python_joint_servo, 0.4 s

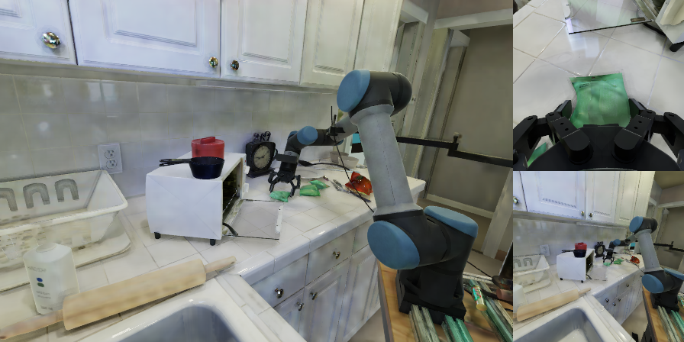R joints -228 -57 87 -91 -67 -145, 538 -256 15, 0 60 -80, 100 1 1, 85. Camera 232 743 440, 38 -88 -30, -91 -41 5
arm.servo_j([-3.985, -0.988, 1.515, -1.585, -1.163, -2.534])
arm.gripper.move(0.085)

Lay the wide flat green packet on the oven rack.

arm.servo_j([-3.987, -0.988, 1.516, -1.583, -1.157, -2.527])
arm.gripper.move(0.057)
